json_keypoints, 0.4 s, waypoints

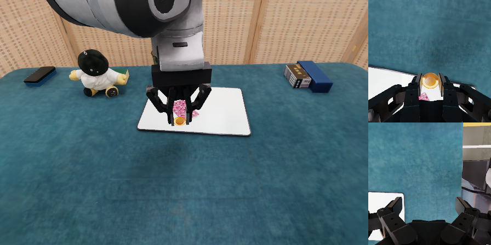R 337 -255 310, 2 1 -100, -100 0 -2, 85. L 453 20 75, 0 0 -100, -17 99 0, 27. Camera 107 -14 368, 75 5 -66, 6 -100 -1
{"right": {"points": [334.9, -255.3, 430.2, 389.5, -254.8, 311.1, 284.6, -254.5, 309.3]}, "left": {"points": [452.9, 19.7, 195.1, 449.4, 43.1, 75.2, 457.4, -2.9, 75.1]}}

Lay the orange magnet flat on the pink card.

{"left": {"points": [527.9, 18.2, 204.3, 523.6, 41.6, 84.4, 531.5, -4.0, 84.2]}}
